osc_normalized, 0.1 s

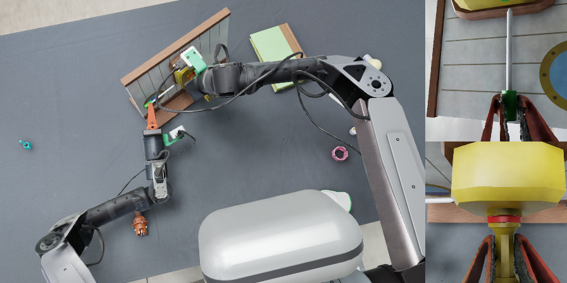R 554 5 195, 48 19 -85, 41 -91 2, 14. L 532 152 160, 97 -14 20, 22 9 -97, 11. Camera 164 69 1029, 26 -7 -96, -25 -97 0

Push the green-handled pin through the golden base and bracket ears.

[0.000, 0.000, 0.000, 0.000, 0.000, 0.000, 1.00, 0.019, -0.001, 0.016, 0.009, 0.014, 0.035, 1.00]
